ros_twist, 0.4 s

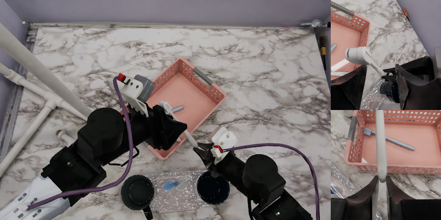R 266 -86 144, 64 70 -33, 75 -67 2, 12. L 308 -17 241, 59 -75 -29, -53 -63 57, 45. Camera 148 0 756, 34 1 -94, 2 -100 0

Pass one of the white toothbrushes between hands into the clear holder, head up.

right_twist: {linear: {x: -0.004, y: 0.000, z: 0.000}, angular: {x: 0.00, y: -0.01, z: 0.00}}
right_gripper: {position: 0.000}
left_twist: {linear: {x: 0.018, y: -0.022, z: -0.008}, angular: {x: 0.01, y: 0.00, z: 0.00}}
left_gripper: {position: 0.046}
